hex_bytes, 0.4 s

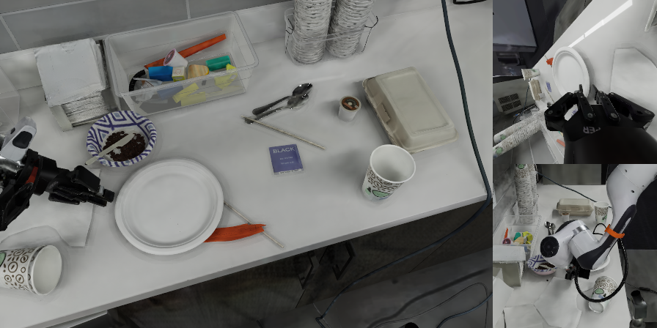R -275 756 376, 74 67 -3, -67 74 2, 27. Camera 804, 1 85 52, 100 -2 0

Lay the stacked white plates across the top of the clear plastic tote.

7E881F8FA800800800B02
